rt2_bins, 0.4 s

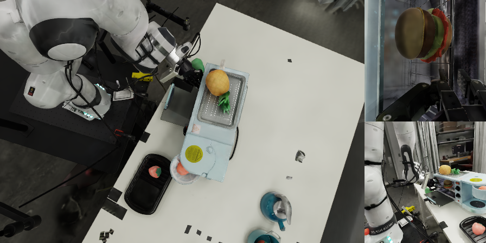R 485 189 97, 81 -34 -48, -52 -2 -86, 22. Camera 497 -180 947, -7 22 -97, 96 29 0

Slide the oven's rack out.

0 129 128 127 128 127 128 191
